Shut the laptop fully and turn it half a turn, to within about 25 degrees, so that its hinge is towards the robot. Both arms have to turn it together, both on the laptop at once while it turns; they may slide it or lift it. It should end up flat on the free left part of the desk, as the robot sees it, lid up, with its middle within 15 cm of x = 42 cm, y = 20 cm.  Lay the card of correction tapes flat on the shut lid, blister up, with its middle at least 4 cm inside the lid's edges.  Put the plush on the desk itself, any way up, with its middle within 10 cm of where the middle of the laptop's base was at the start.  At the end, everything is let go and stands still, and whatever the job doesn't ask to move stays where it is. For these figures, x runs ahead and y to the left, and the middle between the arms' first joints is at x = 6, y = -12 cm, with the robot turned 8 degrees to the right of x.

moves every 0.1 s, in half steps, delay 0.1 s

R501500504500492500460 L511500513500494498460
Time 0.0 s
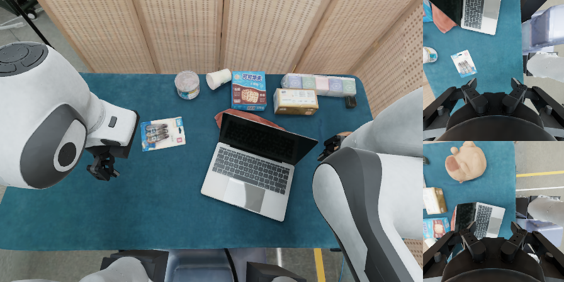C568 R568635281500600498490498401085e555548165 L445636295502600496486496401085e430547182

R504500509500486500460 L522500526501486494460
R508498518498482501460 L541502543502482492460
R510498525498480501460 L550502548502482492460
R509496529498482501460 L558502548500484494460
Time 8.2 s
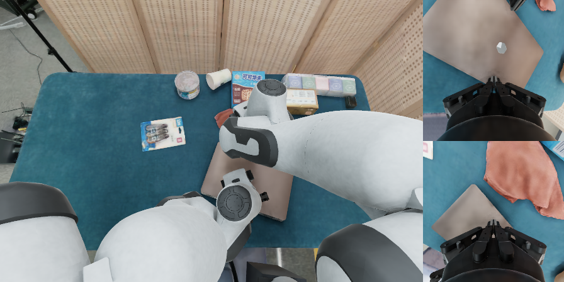C568 R533696319497599486586510551001e551553243 L536696275527596512591471530001e466549234

R497512497500494502499 L502510500500494500499
R495514495500494502499 L502510499500494500499
R494514499500494502499 L502510499
R496508499 L500506500
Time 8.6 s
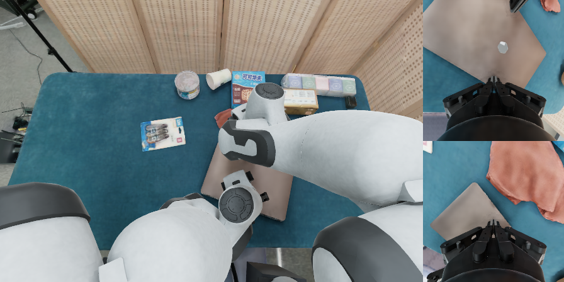C568 R533698318496599485583511555001e551554245 L536698274526596512590471533001e468550235

L500504502
hold
hold
hold
hold
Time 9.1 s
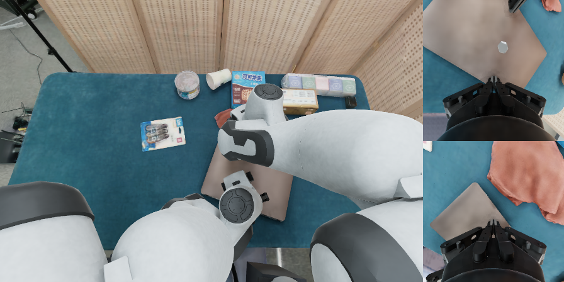C568 R532699318496599485583511555001e551554245 L536698274526596512590471533001e469551235

L500506500
L500512500
L500514500
L500514502
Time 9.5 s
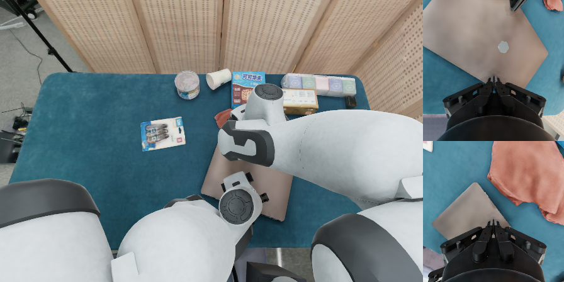C568 R532699318496599485583512555001e551554245 L536700274526596513590471533001e470551236

L500512502
L500514502
L500500500
hold
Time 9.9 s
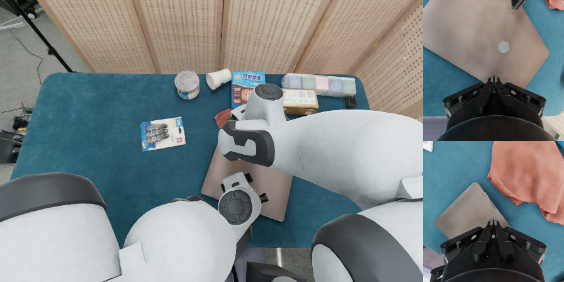C568 R532699318496599485583512555001e551554245 L536701274527596513590471533001e470552237

L500498500
hold
hold
hold
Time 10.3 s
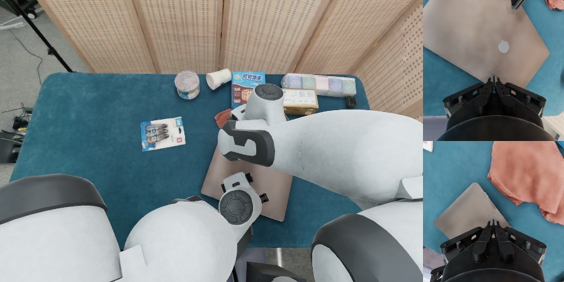C568 R532699318496599485583512555001e551554245 L536701274526596513590471533001e471552237

hold
R500506500
R500512500
R500512500
R500512502
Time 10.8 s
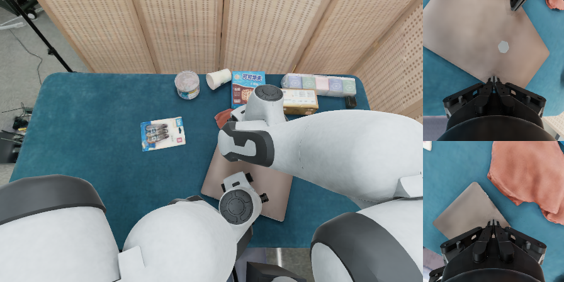C568 R532700317496599485583512555001e551554246 L536700274526596513590471533001e470552237

R500510502
R500514502
R500516502
R500500500
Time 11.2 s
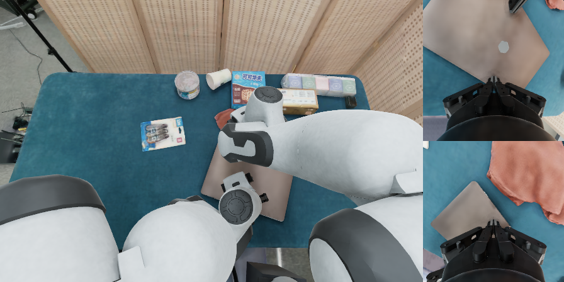C568 R532701317496599485583511555001e551555246 L536700274526596513590471533001e470552237

R500500500
R500492502
R500494502
R500494502
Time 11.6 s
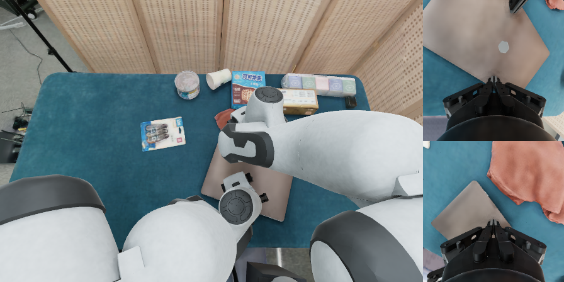C568 R533700317496599486583511555001e551554246 L536700274526596513590471533001e470552237

hold
hold
hold
R500498502500500500540 L499494498500500500540
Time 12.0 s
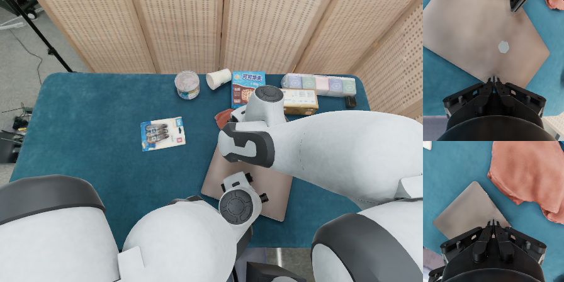C568 R533700317496599486583512555001e551554245 L536700274526596513590471533001e470552236

R500494502500500500540 L499486498500500500540
R497496503500498500540 L496488493500498500540
R495500505502498500540 L494496490500496500540
R492504506502498500540 L492504490500496500540
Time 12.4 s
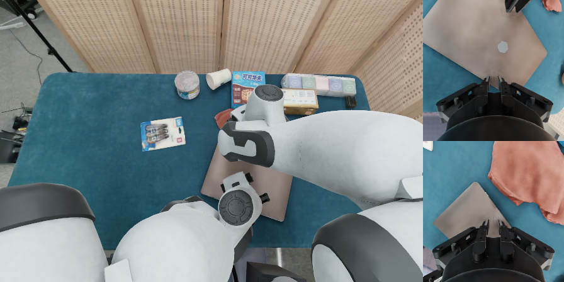C568 R532699318496599486582511556037e551554246 L535699273526596513589471534033e469550234

R494508507502498500540 L494502492500496500540
R497512505500498498540 L496502493500496500540
R499514506502498499535 L498504493500498500539
R499518504502498499525 L500514498502500499531
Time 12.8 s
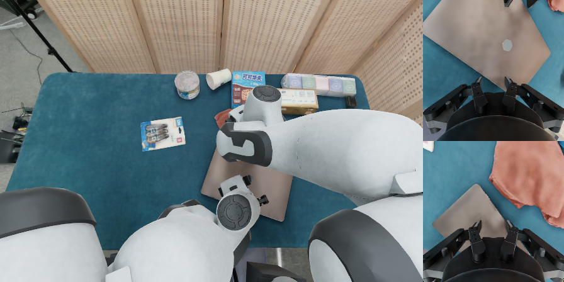C568 R531701319496599487581511557068e551555247 L534699271525596513589472536062e470551234

R500518502500500500516 L501524502502500499522
R500518500500500500507 L501528502500500500514
R500514502 L504524501500500500506
R499508498 L506514508
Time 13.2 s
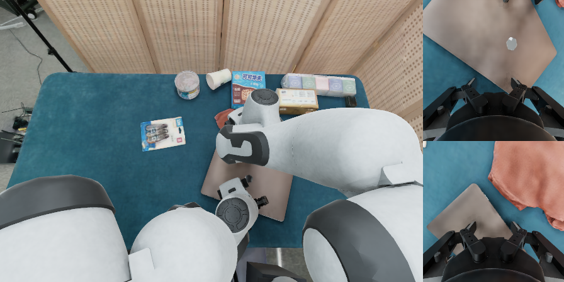C568 R531705318496599487581511557085e550557249 L534704271525596514589471536085e472553238

R498504493498500500500 L505514512
R495502488493500496500 L508508517
R494502482487500495500 L512500519
R494502484483500494500 L507498520500500498500
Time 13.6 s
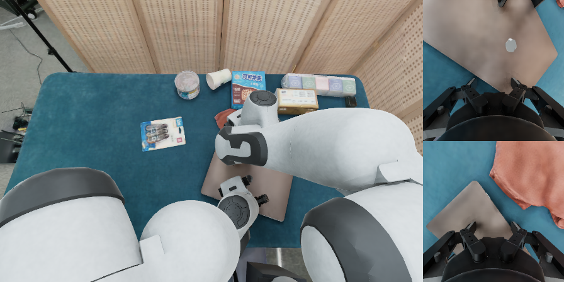C568 R530705316498598482581512557085e550557250 L535705274526596514589471536085e473554239

R494502484481500493500 L507498520502500499500
R492504475481500493500 L508494525
R489504468483502494500 L511490532505502497500
R489500470486502497500 L511486532505500495500
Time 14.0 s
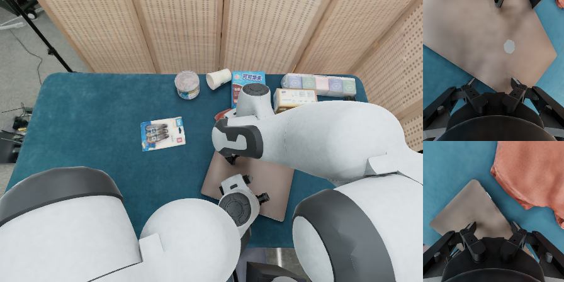C568 R530705316501596474582514556085e549559252 L535705274525596513589472536085e473554239

R488496472488502497500 L512482532507500496500
R488482472491502496500 L512468532508500494500
R490468473493502494500 L512454532508500494500
R491458471493502494500 L510446534507500496500
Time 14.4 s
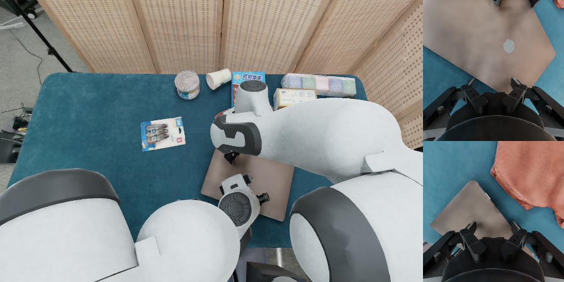C568 R530703316503596472582514555085e549559252 L535702274526596513589471536085e472553237

R493460469493502496500 L511448532507500496500
R496482468492500498500 L513466530507500496500
R495496472494502499500 L510482534505500495500
R492502473494502499500 L508490535505500497500
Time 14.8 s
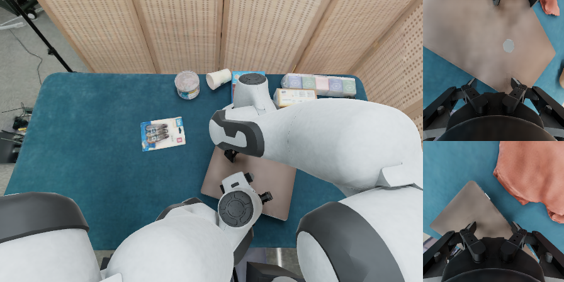C568 R530698316504596471582514555085e549557249 L535697274526596513589471536085e468550232

R492500473494502499500 L512486534507500496500
R493498471494502499500 L517484531507500496500
R493498471494502499500 L516484533507500496500
R492498473494502499500 L514484533507500496500
